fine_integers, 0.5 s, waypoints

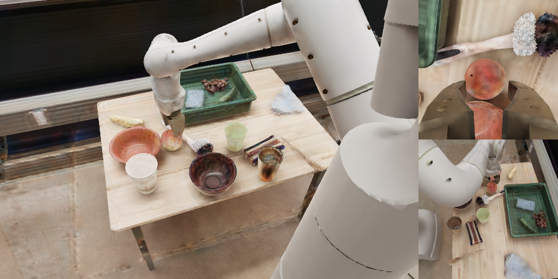R 578 154 91, 0 1 -100, -98 -22 0, 81. Camera -108 255 754, 65 -22 -72, -31 -95 0
57790,15408,9121,-24514,19579,58,8074

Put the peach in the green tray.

58245,16268,2943,-25408,18435,7,9954
